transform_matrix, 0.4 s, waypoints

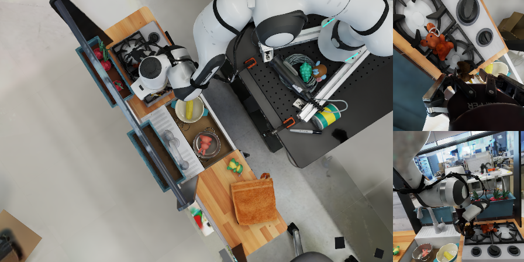R 634 -237 54, 4 2 -100, -76 66 -2, 70. Camera 627 10 1473, -2 -1 -100, -84 55 1
matrix: -0.654 -0.755 0.042 0.634 -0.755 0.655 0.024 -0.237 -0.046 -0.016 -0.999 0.054; gripper: 0.070

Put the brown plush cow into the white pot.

matrix: -0.652 -0.755 0.067 0.643 -0.757 0.653 -0.001 -0.244 -0.043 -0.051 -0.998 0.049; gripper: 0.069
